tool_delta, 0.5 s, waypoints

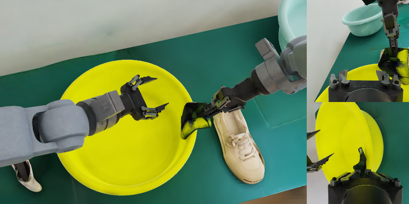R 125 775 319, -71 67 -20, 68 73 3, 9. L 19 734 371, 65 54 53, 43 31 -85, 70. Camera 943, 0 91 42, 100 0 0

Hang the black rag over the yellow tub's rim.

R499507498500501501491 L498501500500500500501
